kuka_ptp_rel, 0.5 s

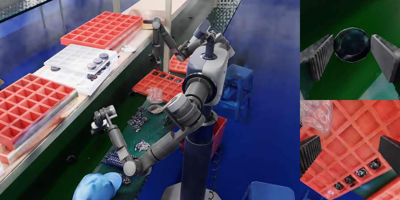R joints -42 61 86 -102 42 146 -23, 458 -422 205, -1 0 -100, 65 -76 0, 74. L joints 47 70 -53 -92 -53 78 -1, 568 236 71, 33 -51 -80, -68 -71 18, 50. Camera -258 1455 1289, 31 -76 -56, -93 -38 0

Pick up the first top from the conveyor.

L: PTP_REL {A1 1.83, A2 1.90, A3 -11.03, A4 1.67, A5 -13.84, A6 0.75, A7 -2.95}
L: GRIP(35.5)
